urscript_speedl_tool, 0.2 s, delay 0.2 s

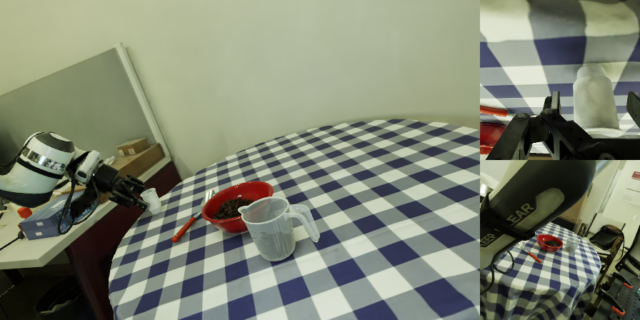R -370 290 778, 64 77 3, -5 0 100, 70. Camera 329, -10 31 95, 95 32 0

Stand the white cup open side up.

speedl(in_tool([0.000, 0.000, 0.000, 0.00, 0.00, 0.00]), a=5)
rq_move(53)
